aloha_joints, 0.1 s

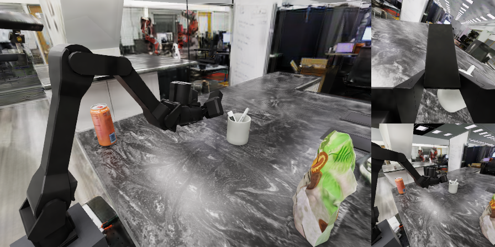R joints -1 115 57 44 0 -29, 546 -16 113, 97 -3 -24, 9 -88 47, 43. Camera 10 -374 388, 66 60 -45, 66 -75 -4
[-0.026, 2.012, 1.000, 0.768, 0.004, -0.503, 0.50]

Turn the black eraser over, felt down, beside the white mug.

[-0.015, 2.019, 0.993, 0.794, 0.036, -1.014, 0.44]
